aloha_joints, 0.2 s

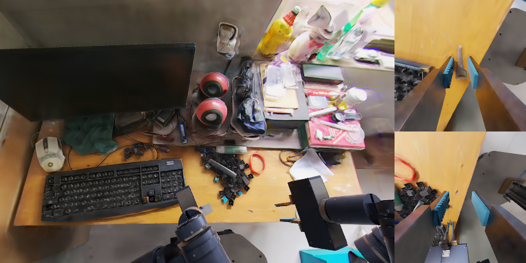R joints 148 -95 38 98 58 -118 -15, 331 -148 101, -2 20 -98, -100 -9 0, 36. L joints -112 -107 148 -97 -13 114 7, 359 103 5, 4 -14 -99, -96 -29 0, 22. Camera 386 182 735, 32 -15 -93, -12 -99 12
[-1.957, -1.860, 2.585, -1.694, -0.234, 1.981, 0.120, 0.23, 2.585, -1.665, 0.671, 1.707, 1.021, -2.067, -0.254, 0.39]

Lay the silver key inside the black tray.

[-1.955, -1.860, 2.587, -1.687, -0.231, 1.977, 0.121, 0.23, 2.585, -1.665, 0.671, 1.707, 1.021, -2.067, -0.254, 0.39]
